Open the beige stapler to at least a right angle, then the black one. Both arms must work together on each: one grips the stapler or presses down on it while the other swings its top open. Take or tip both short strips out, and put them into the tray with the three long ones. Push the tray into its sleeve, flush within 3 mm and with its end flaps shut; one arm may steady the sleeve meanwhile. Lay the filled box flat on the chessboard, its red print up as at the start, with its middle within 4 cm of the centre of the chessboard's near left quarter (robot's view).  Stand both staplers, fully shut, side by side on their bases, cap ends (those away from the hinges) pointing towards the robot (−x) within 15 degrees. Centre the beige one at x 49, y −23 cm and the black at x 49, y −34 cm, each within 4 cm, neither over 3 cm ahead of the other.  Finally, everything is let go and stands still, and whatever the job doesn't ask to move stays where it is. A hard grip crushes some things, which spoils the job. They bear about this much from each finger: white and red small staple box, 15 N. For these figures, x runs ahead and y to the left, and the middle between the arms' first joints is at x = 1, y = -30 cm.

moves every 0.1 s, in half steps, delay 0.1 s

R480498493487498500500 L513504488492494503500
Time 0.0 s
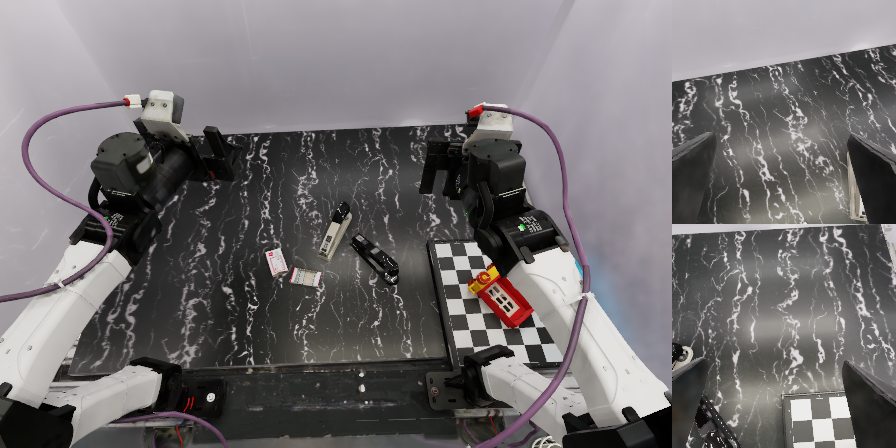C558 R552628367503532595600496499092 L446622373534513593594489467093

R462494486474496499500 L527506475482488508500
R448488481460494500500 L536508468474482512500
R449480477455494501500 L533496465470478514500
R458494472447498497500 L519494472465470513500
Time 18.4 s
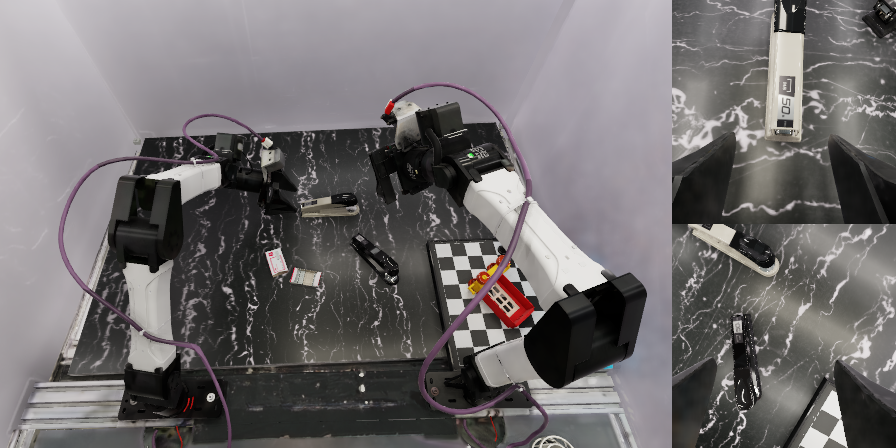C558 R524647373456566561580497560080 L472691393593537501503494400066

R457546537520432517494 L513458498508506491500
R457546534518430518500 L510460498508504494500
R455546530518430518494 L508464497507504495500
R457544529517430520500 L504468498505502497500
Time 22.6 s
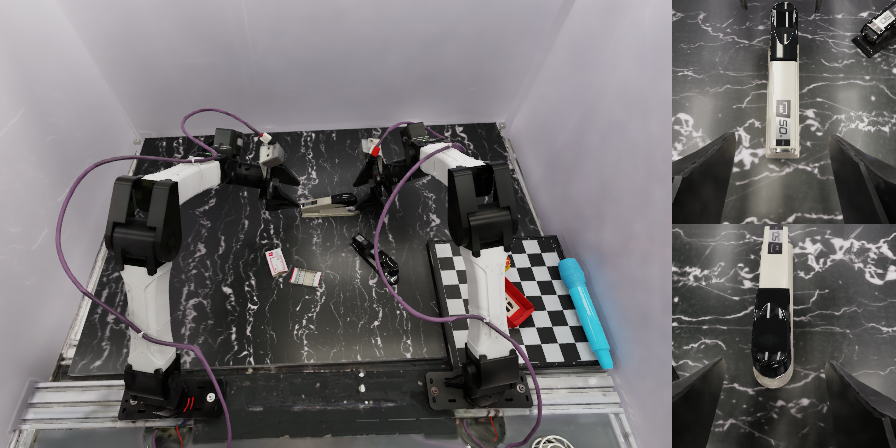C558 R508689391407538495493495600068 L474686393594533500501497400066

R484542497
R488540495
R488540495
R490540494
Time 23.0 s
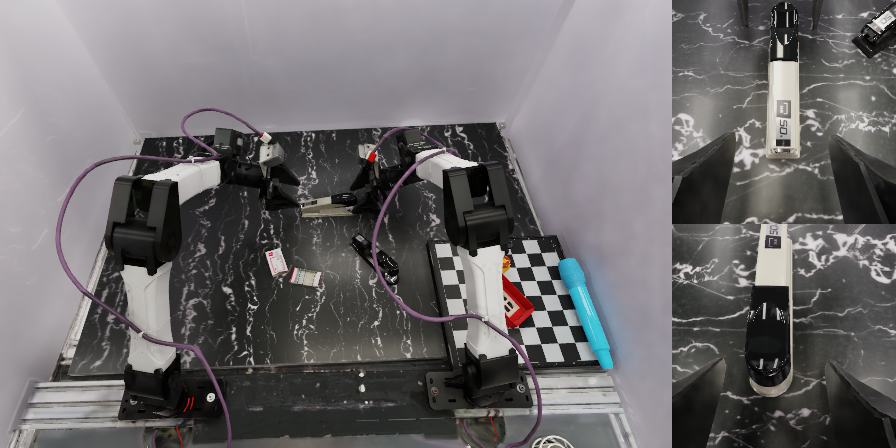C558 R507693392407537495493494600068 L474686393594533500501497400066

R491536492495502496500
R492534491495502496500
R494534492495502496500
R494536492495502496500
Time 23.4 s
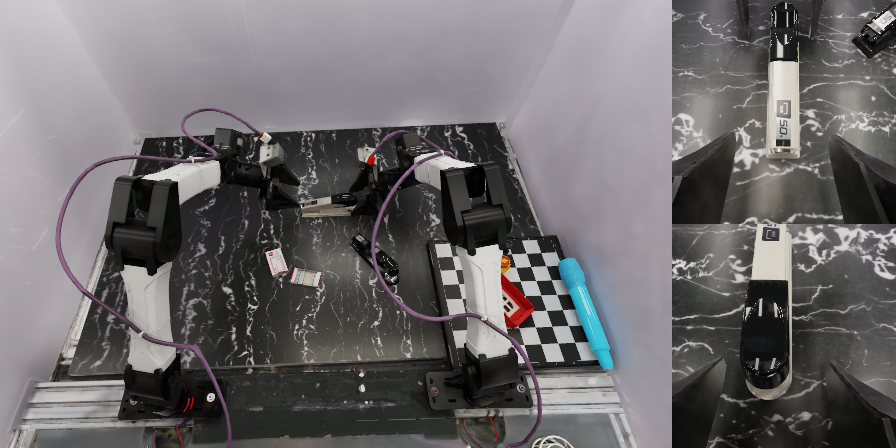C558 R507695392407537496493494600068 L474686393594533500501497400066

R494532489495500496500
R494528489494500495500
R494522489495500496500
R494518489495500496500
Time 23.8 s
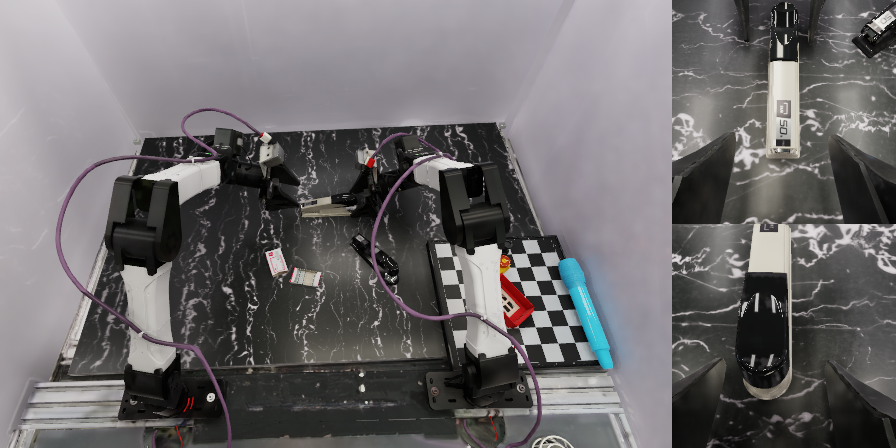C558 R507697392407537496493495600068 L474686393594533500501497400066

R494516489495500496500
R494516489497500495500
R495516490
R498514493
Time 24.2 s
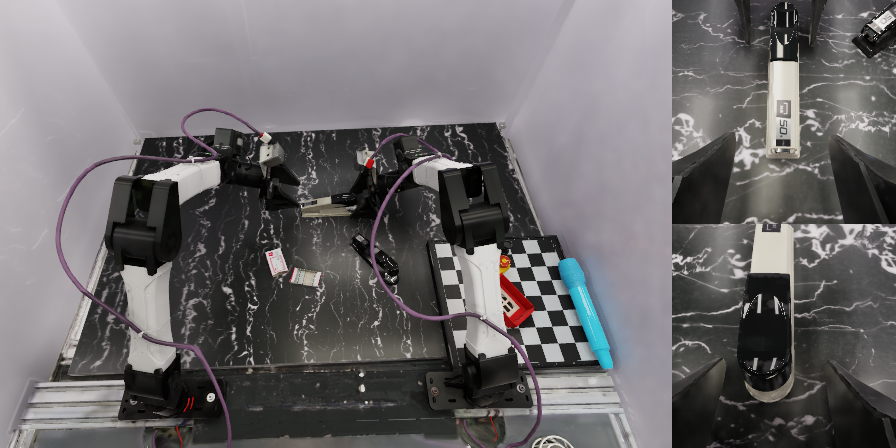C558 R506698391407537494492496600068 L474686393594533500501497400066

R501512498
R505506504
R505504504
R503502503
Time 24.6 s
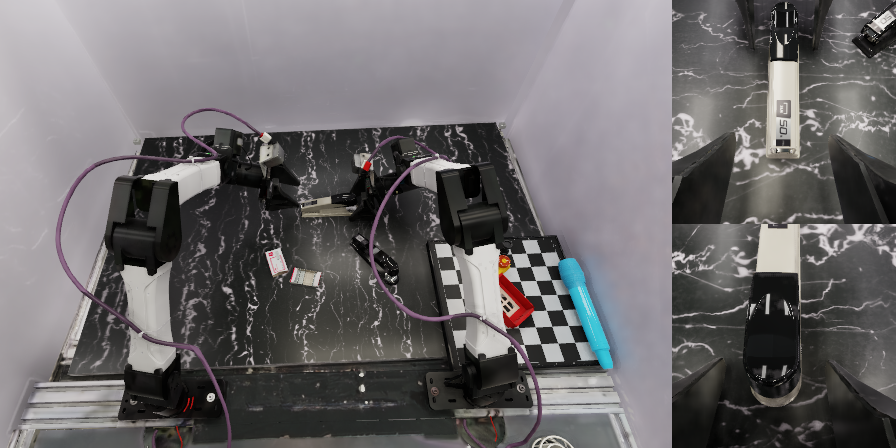C558 R505699391408539494492496600068 L474686393594533500501497400066

hold
hold
hold
R502500501499502502460
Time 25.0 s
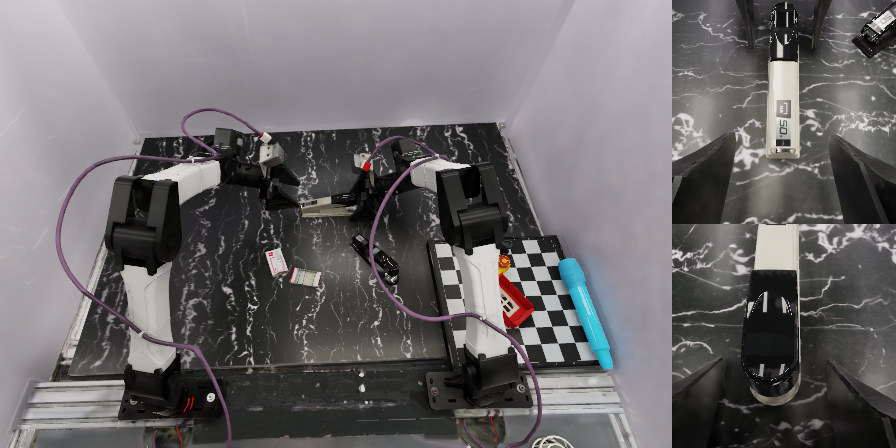C558 R506699391408539495493496600068 L474686393594533500501497400066

R502500501499500502460
R500500500499500502460
R498498499500500500465
R498498499500500500466
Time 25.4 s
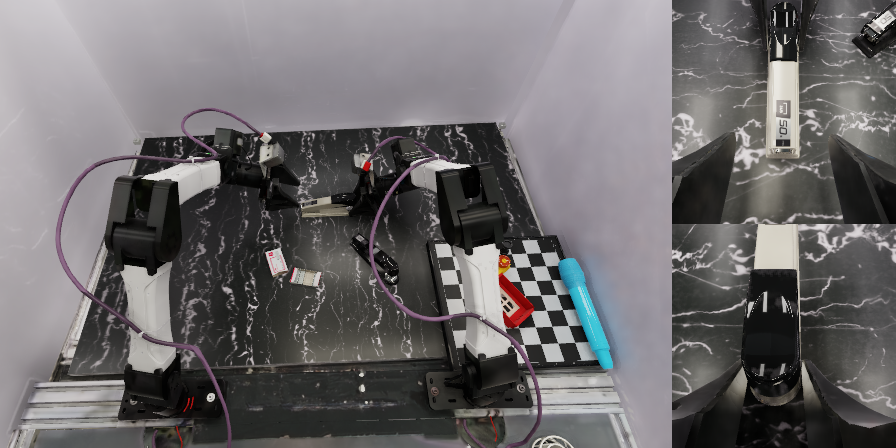C558 R505699391408539495493497600036 L474686393594533500501497400066

R498498499500500500466
L517498499
L530496499
L538496499
L542496497
